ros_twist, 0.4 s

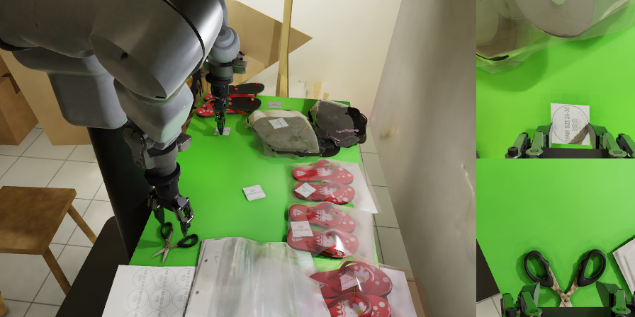R 182 -186 47, 0 0 -100, 93 -36 0, 66. L 224 244 43, 0 0 -100, 5 -100 0, 43. Camera 417 -737 748, -11 76 -64, 99 14 0

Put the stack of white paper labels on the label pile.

right_twist: {linear: {x: 0.000, y: 0.000, z: 0.000}, angular: {x: 0.00, y: 0.00, z: 0.00}}
right_gripper: {position: 0.067}
left_twist: {linear: {x: 0.018, y: -0.035, z: 0.010}, angular: {x: 0.00, y: 0.00, z: 0.07}}
left_gripper: {position: 0.040}
